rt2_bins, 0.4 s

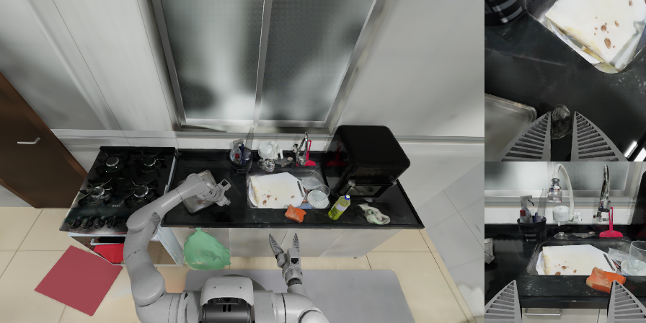R 338 -255 189, 93 2 -36, 2 -100 0, 119. L 601 36 67, 31 -29 -90, -71 -71 -1, 27. Camera -72 -16 1268, 63 -3 -77, -1 -100 3

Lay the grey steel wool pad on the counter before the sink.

0 128 128 128 128 128 128 3 114 94 131 127 127 128 213
